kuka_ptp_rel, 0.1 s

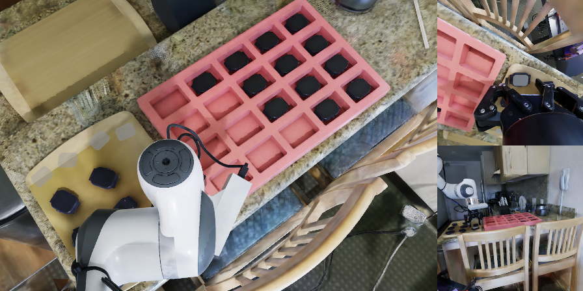R joints 13 -12 -10 -140 -2 128 -60, 453 26 49, -2 0 -100, -90 44 2, 75. Camera 308 -38 848, 35 0 -94, 0 -100 0

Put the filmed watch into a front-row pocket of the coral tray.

PTP_REL {A1 0.00, A2 0.22, A3 -0.02, A4 -0.16, A5 0.04, A6 0.39, A7 -0.04}
GRIP(75.4)
